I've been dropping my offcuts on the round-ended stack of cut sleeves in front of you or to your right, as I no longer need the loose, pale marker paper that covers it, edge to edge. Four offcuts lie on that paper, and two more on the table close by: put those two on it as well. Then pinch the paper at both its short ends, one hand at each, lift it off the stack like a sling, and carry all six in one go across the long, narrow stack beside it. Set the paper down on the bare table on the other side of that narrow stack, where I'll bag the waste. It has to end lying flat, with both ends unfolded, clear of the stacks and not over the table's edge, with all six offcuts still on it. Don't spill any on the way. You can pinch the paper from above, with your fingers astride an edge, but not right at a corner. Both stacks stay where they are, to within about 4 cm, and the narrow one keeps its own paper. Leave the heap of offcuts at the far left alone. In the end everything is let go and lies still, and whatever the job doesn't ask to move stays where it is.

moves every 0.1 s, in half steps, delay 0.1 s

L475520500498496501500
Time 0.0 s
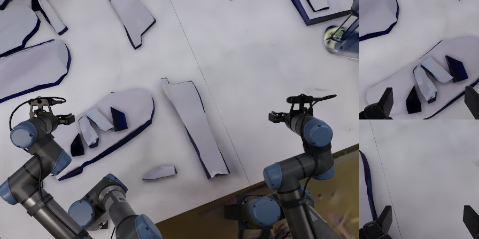C574 R608812344496588548600502505087 L389815340500588547600500502088

L408576499489486502500
L320658480477472501500
L258732437465460500500
L335668441474472498500
L345688400470470495500
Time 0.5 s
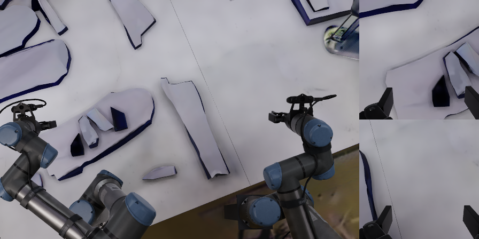C574 R608812344496588548600502505087 L359843335492594533598502519088

L356716351467466490500
L376696364471470491500
L424676351474472490500
L460666347477474486500
L471648362478476487500
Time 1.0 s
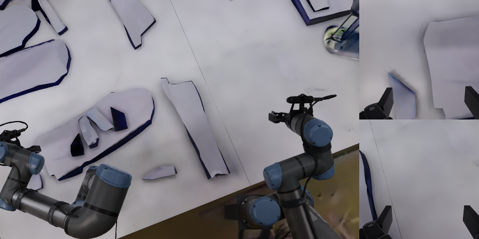C574 R608812344496588548600502505087 L333884307493599510592502539088

L499600399486484489500
L505560435491490494500
L505552444493492494500
L501512486
hold
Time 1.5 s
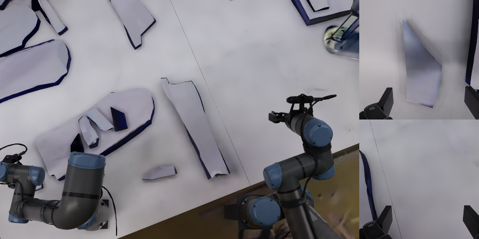C574 R608812344496588548600502505087 L332904286500600500587500549088

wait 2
R490504506498496500500
R462520520497486497500
R417542540493472494500
R370568554490456491500
R327590554485444486500
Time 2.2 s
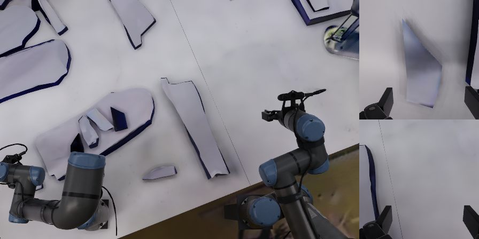C574 R598817348493589545599500516087 L332904286500600500587500549088

R291612543483432484500
R259632519482424481500
R242650489482416481500
R234664450482412479500
R330610456489442485500
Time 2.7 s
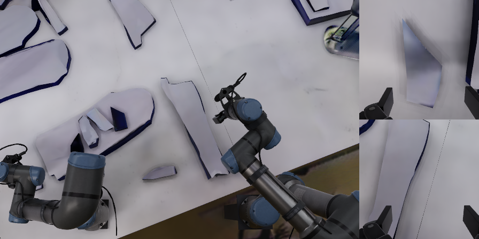C574 R548844353485595526574493567087 L332904286500600500587500549088

R340614429489442485500
R332628401490436483500
R351614407489442485500
R375610395491446486500
R383618376491442486500
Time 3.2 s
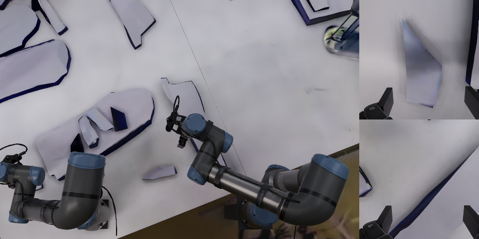C574 R511871336488599511534494594087 L332904286500600500587500549088

R358658327490424481500
R396638338492432482500
R429614358493444484500
R454584391495458488500
R477552433497476493500
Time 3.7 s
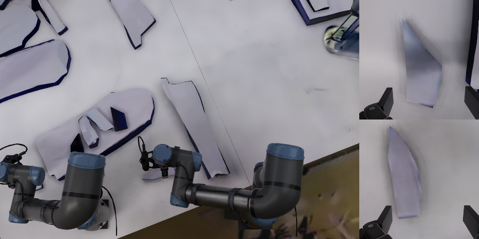C574 R487899303498600501486499599087 L332904286500600500587500549088

R493524470499490498500
R500508492
hold
hold
hold
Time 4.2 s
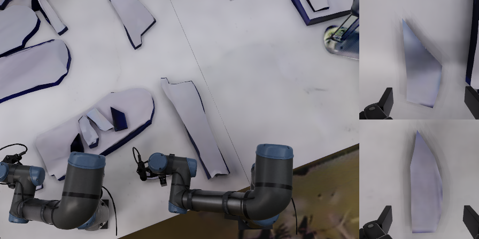C574 R485904297500600500478500598087 L332904286500600500587500549088

R498512500500500500483 L498512501500498500491
R496524501500500500483 L495522503500498500491
R496534501500500500483 L495532503500498500491
R496534501 L495532503
R498534500 L497534503
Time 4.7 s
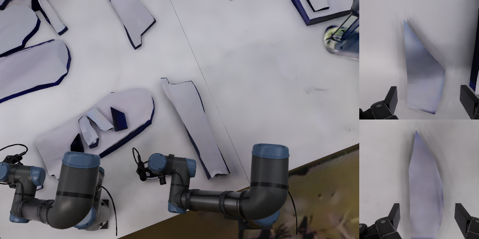C574 R485908297500600500478500598070 L331908287500600500586500550079

R496532499 L495532505
R496532499 L497532505
R496530499 L495530503
R498524500 L500524502
R500518500 L500518502
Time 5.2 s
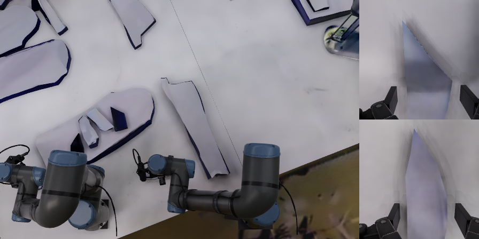C574 R484915297500600500478500598070 L330915287500600500586500550079

R500510500500500500460 L500508500500500498460
R500506500500500500460 L500504500500500498460
R500500500500500500460 L500500500500500500460
R500500500500500500460 L500500502500500500460
R500500500500500500461 L500500502500500500460
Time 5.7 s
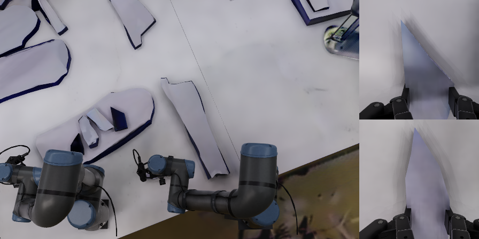C574 R484917297500600500478500598039 L330916287500600500586500550048

R500500500500500500461 L500500500500500500460
R500500500500500500461 L500500500500500500460
hold
hold
hold
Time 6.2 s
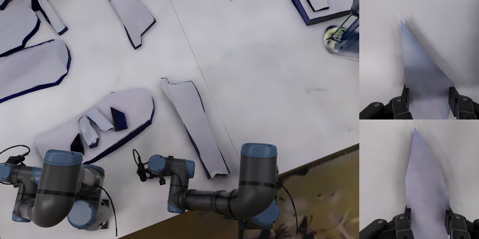C574 R484917297500600500478500598039 L330916287500600500586500550048

hold
R500488500 L500488500
R500476500 L500476500
R500464500 L498466500
R498464500 L498466500
R498464500 L498466500
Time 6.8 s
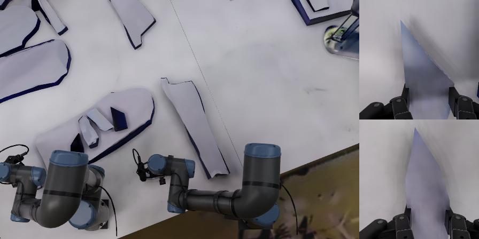C574 R484913297500600500478500598039 L330913287501600500586499550048

R498468500 L500470500
R498468500 L498470500
R498466500 L500468500
R498464500 L498464501
R498464500 L500466500
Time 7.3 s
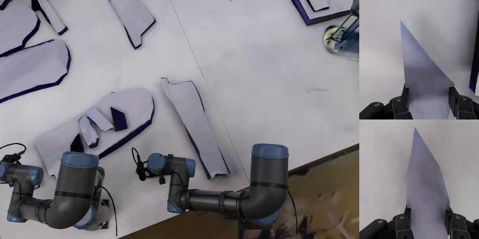C574 R484906297500600500478500598039 L330906287501600500586499550048

R498464500 L498466500
R496468499 L500470500
R498480500 L498480500
R498492500 L498492500
R498496500
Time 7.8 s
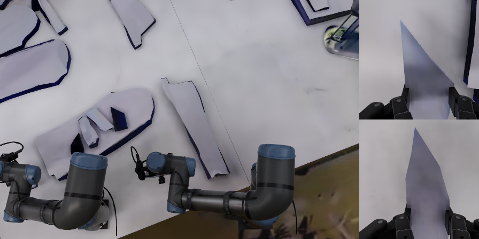C574 R484900297500600500478500598039 L330900287500600500586500550048

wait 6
R493498504500504500490
R477494521500512500490
R451490544500524498490
R428486571500538498490
R410484594500548498490
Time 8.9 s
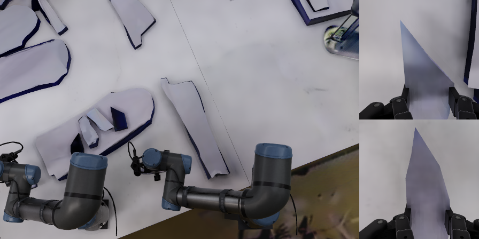C574 R478898301500600500488500599039 L330899287500600500586500550048

R402484619500558500490
R400490639500562500490
R405494658500568500490
R415500669500568500490
R430506675498570500490
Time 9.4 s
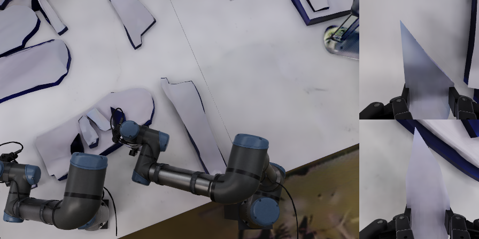C574 R456894331499600500534500594039 L330899287500600500586500550048

R447514674498566500490
R463518666499562498490
R477520649500554498490
R489520627500546498490
R497518598500536500490
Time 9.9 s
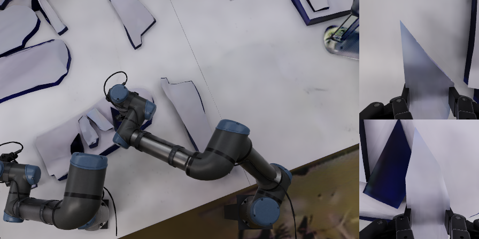C574 R445896367500600500574500567039 L330899287500600500586500550048

R502514562500522500490
R504510528500510500490
R503508507
R502506500
R502506500
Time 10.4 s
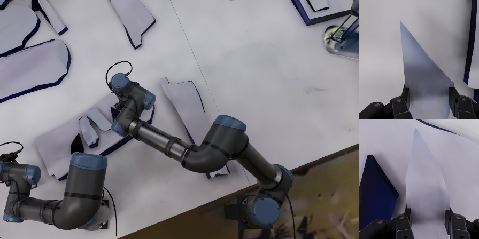C574 R445898378500600500582500557039 L330899287500600500586500550048

R502504500
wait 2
L505500512500502500490
L521500542500508500490
L544498584500516500490
L567496616500522500490
L588494632500526500490
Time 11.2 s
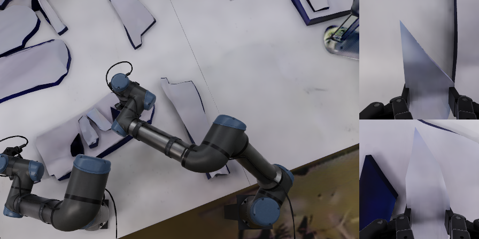C574 R445899378500600500582500557039 L335899297500600500589500545048

L605494630500528500490
L611494614500528500490
L598496589500522500490
L567498555500514500490
L531500524
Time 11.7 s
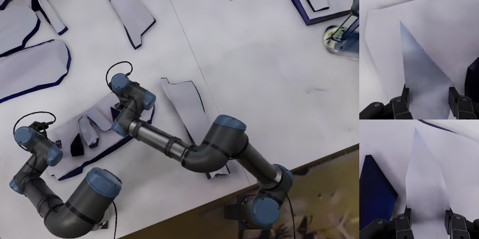C574 R445899378500600500582500557039 L357898322500600500596500527048

L509500506
hold
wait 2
R500510502 L500510502
R500518502 L500518500
R500524502 L500524500
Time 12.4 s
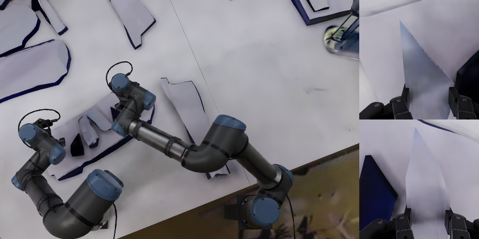C574 R445899378500600500582500557039 L359899324500600500597500525048

R500520500 L500520498
R500518502 L500520500
R500516502 L500518498
R500516502 L500516500
R500514500 L500514498
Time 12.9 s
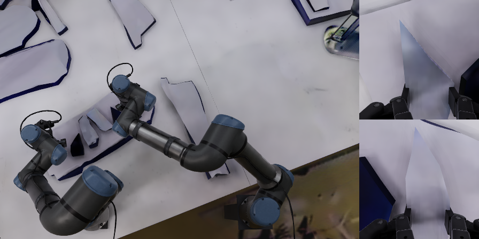C574 R445904378500600500582500557039 L359903324500600500597500525048

R500512500 L500514500
R500510500 L502512499
R500510500 L502510500
R500510500 L502510499
R500510502 L500510500
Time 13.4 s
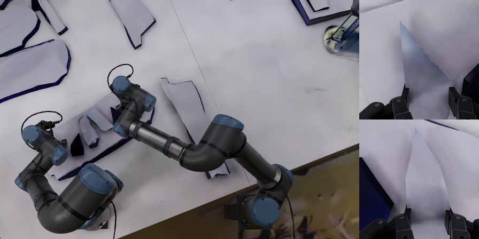C574 R445906378500600500582500557039 L359906324500600500597500525048

R500508502 L500510498
R500506500 L500508498
R500504500 L502506499
R500506500 L502506500
R500506500 L500506500
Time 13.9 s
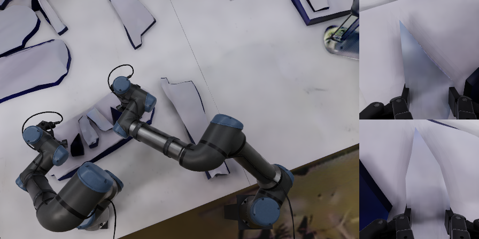C574 R445908378500600500582500557039 L359907324500600500597500525048

R500506500 L500508498
L500504498
R500504500 L502504499
R500504500 L500504500
R500506500 L500506500
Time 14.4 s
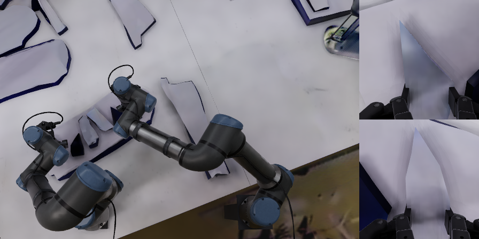C574 R445909378500600500582500557039 L359908324500600500597500525048

R500506500 L502508500
R500506500 L502508499
L502506499
R500502500500500500517 L500502498500500500517
R500500500500500500517 L500502500500500500517
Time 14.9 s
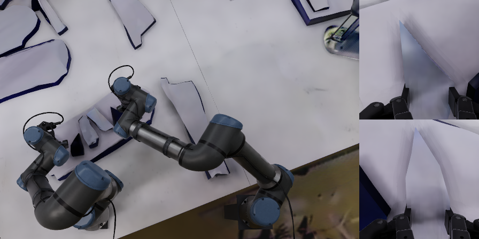C574 R445910378500600500582500557039 L359909324500600500597500525048

R500500500500500500517 L500502500500500500517
R500500500500500500512 L500502500500500500513
hold
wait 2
R500488500 L500488500
R500476500 L500476500
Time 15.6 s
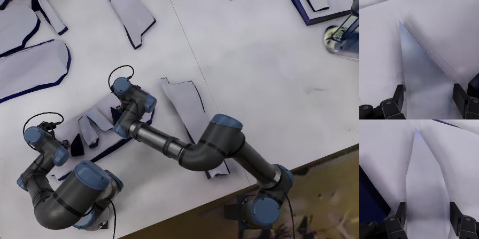C574 R445910378500600500582500557056 L359910324500600500597500525064

R500466502 L500464500
R498458501 L500464502
R498460501 L500464502
R498458500 L498466501
R498460501 L498466500
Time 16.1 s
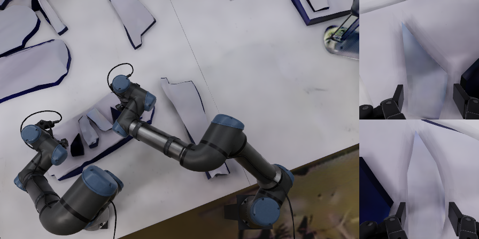C574 R446904378500600500582500557056 L359903324500600500597500525064

R498470500 L498476500
R506482508 L491488496500498500500
R517490516 L483498492500494500500
R524492522 L476498488500490500500
R526492522 L478498487500488500500
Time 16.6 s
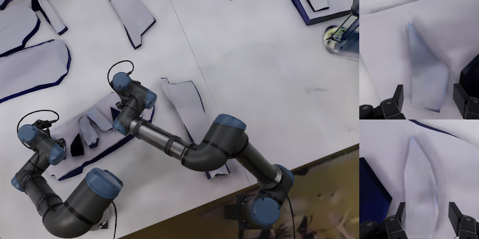C574 R447900380500600500582500557056 L357899323500600500596500527064

R524492520500498500500 L477498486500488500500
R526492522 L478498487500490500500
R519494517 L482498490500492500500
R518492519 L482498490500492500500
R521492517 L480498489500490502500
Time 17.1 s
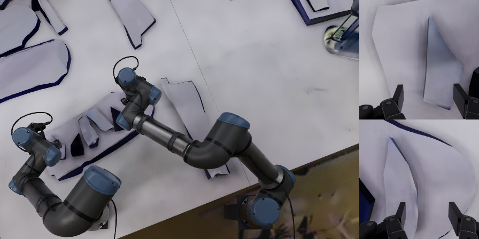C574 R452900385500600500582500557056 L353899320501600500594500534064

R526492522 L477498486500488500500
R526492521 L476498488500488500500
R522494522502498500500 L478498487500490500500
R520492519 L480498489500492500500
R518494519 L482498490500492500500
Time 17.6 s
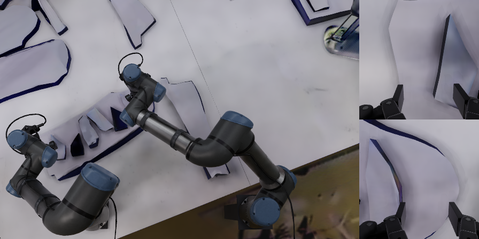C574 R458900389501600500582500558056 L348899317500600500591500542064

R512492511 L487498493
R510494509 L491498496500494500500
R510494509 L489498495500494500500
R513494513 L487498493500494500500
R513492513 L487500493500494500500
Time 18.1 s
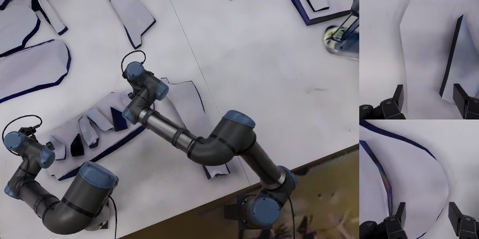C574 R461900392501600500581499558056 L346898315500600500589500546064

R512492511 L489500493
R510492509500498502500 L489500495500496500500
R508494508 L489498495500496500500
R506494508 L491498496
R506494508 L493498496500496500500
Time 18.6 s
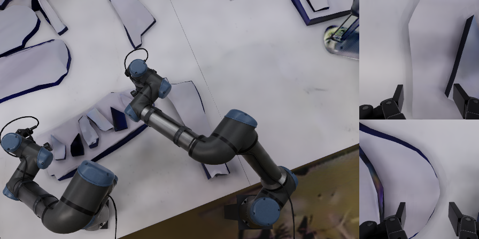C574 R464900394500600500581500559056 L343898314500600500587500549064

R505494505 L493498496
R505494505 L493498496500496500500
R503494505 L493500496
R503494505 L494500499
R503492503 L494500499500498502500
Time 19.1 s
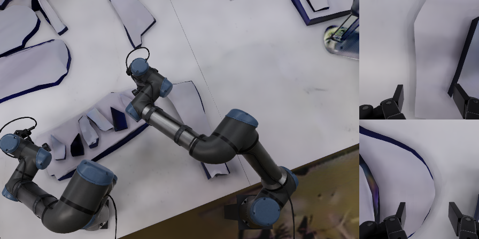C574 R465900396500600500581500559056 L342898313501600500586500551064

R503492503 L494498499
R503494505 L497500497
R503494505 L497498497500498500500
R503494505 L497498497
R503496503 L494498499
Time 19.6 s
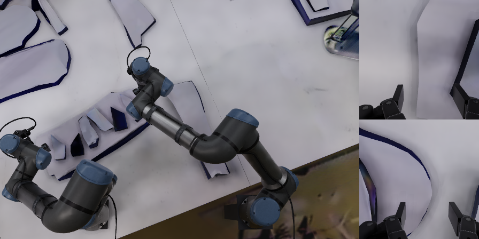C574 R466899396500600500581500559056 L341898313500600500585500552064

R503496503 L494498499500498500500
R503496503 L494498499
R503494503 L495500497500496500500
R503494503 L497500497
R501494502
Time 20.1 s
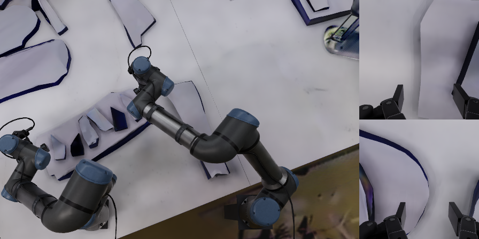C574 R467899397500600500581500559056 L340898312500600500584500554064

R500494502
R498494500
R498494500
R498494500
R498496500
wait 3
R498510500500500500481 L500512500500500500473
R498522500500500500481 L500524502500500500473
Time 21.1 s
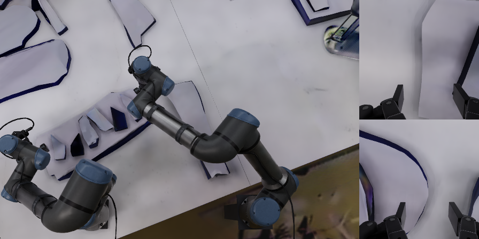C574 R467899397500600500581500559056 L340898312500600500584500554064

R499534498500500500482 L500534502500500500474
R501542496 L500534500500500500489
R499542498 L500534500
R499540498 L500534500
R499540498 L500534500
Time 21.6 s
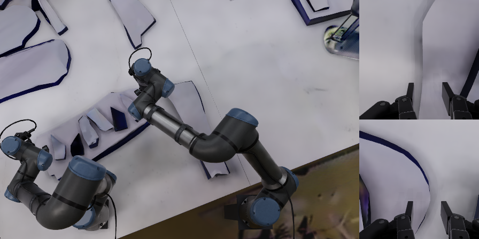C574 R467904397499600500581500559037 L340905312500600500584500554038

R501534496 L500528500
R500528498 L500520500
R500522498 L500514502
R500518498500500498463 L500510500500502500463
R500512498500500498463 L500506500500502500463
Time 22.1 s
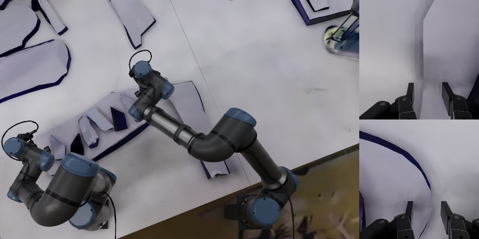C574 R466909397499600500581500559037 L340910312500600500584500554038

R502510499499500498464 L500502500500502500463
R502508500498500500480 L500500502500500500479
R502508500498500500492 L500500500500500500492
R502506500500500500492 L500500500500500500492
R502506500500500500492 L500500500500500500492
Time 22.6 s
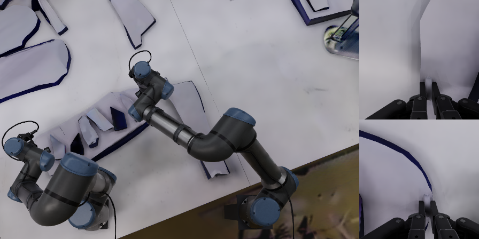C574 R466910397500600500581500559008 L340911312500600500584500554009

R502504500
hold
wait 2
R500488500 L500488500
R500476498 L501476502
R499464498 L501466502
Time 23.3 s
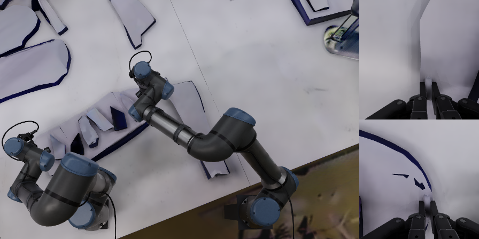C574 R466910397500600500581500559008 L340910312500600500584500554009

R494458499 L501466502
R492460498 L503466503
R492460498 L503466503
R493458496 L503466503
R493458496 L503466503
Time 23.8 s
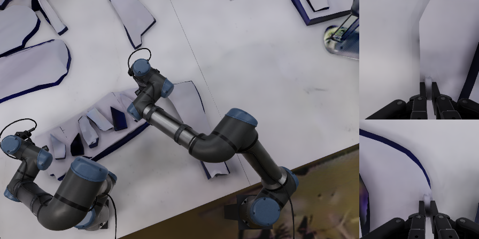C574 R466903397500600500581500559008 L341902312500600499584500554009

R493468496 L501474502
R494480499 L501486502
R494488499
R496490499
R496492499
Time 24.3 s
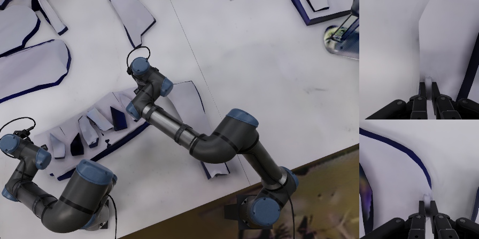C574 R466899396500600500581500559008 L341898313500600499584500554009

R498494500
hold
hold
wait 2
R500488500 L500488500
R500476500 L500476500
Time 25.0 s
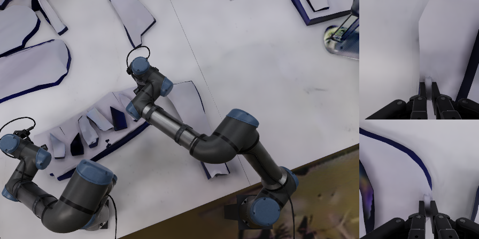C574 R465898396500600500581500559008 L341898313500600500584500554009

R500466498 L501466502
R502466499 L501466502
R502468499 L502466500
R502468500 L500468500
R502466500 L502468500
